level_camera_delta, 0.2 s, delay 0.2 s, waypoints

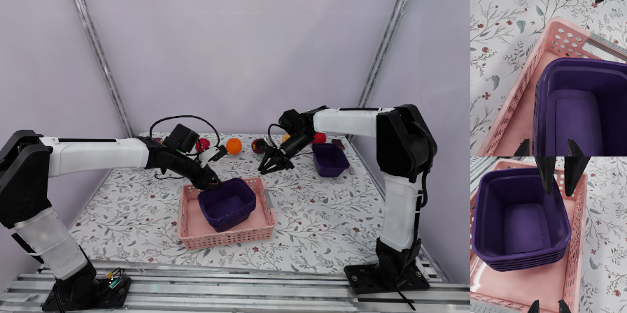R 84 490 528, -76 59 -26, -35 -4 94, 13. L -68 506 490, 65 73 20, 49 -21 -85, 28. Camera 638, -1 63 78, 100 2 0

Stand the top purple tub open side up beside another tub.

R488507472490485505499 L504504508502500498501
